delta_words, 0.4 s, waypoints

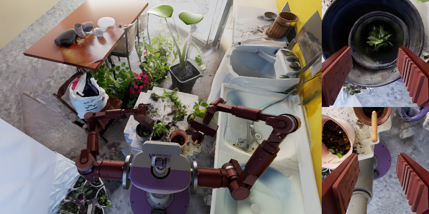R 282 1099 489, -3 100 -8, 87 -1 -49, 36. L -121 1234 619, 0 100 0, 83 0 -55, 45. Camera 1383, 1 84 55, 100 -1 0

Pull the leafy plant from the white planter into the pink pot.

R left 7 down 2 away 3 tipaway 1 ccw 1 close 1 L right 92 up 2 away 66 tipnear 14 ccw 17 tipleft 6 open 1
